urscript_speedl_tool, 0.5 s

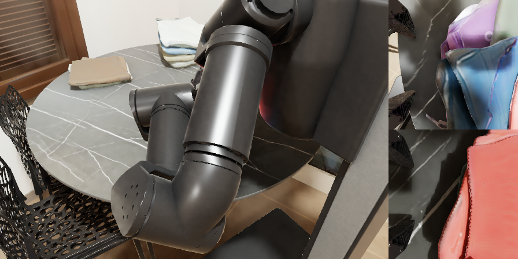R 49 636 1005, -9 98 -15, -99 -11 -8, 92. L -12 634 549, 8 98 20, 100 -8 -1, 92. Camera 655, 0 60 80, 100 0 0

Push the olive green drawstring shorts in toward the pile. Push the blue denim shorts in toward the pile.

speedl(in_tool([-0.007, 0.034, 0.017, 0.07, -0.14, -0.14]), a=5) # right
rq_move(0) # right
speedl(in_tool([-0.004, 0.054, 0.018, 0.03, -0.14, 0.11]), a=5) # left
rq_move(0) # left
